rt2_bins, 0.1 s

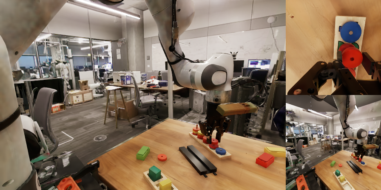R 641 -57 46, 0 0 -100, -91 42 0, 35. Camera 64 -304 365, 62 76 -21, 77 -64 -3

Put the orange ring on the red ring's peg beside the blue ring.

0 128 128 128 128 128 128 254
